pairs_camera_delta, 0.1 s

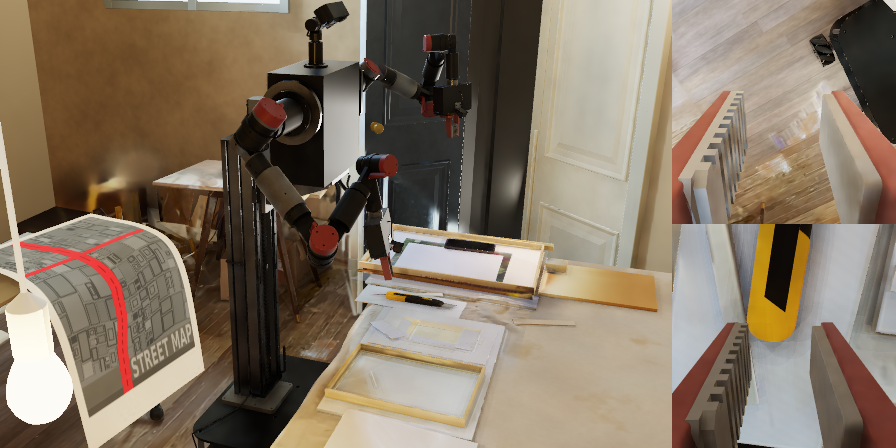R 137 129 1915, 22 94 27, -21 32 -93, 20. L 386 -300 2415, 5 96 28, -76 22 -61, 25. Base. Head 0 58. Camera 853, 0 -94 -34

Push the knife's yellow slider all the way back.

R: position x=+5 y=+2 z=+0 rotation rx=-0.7 ry=+2.7 rz=-2.2 grip=+4 | L: position x=+0 y=+0 z=+0 grip=-1 | base forward=+0 left=+0 turn_left=+0.0
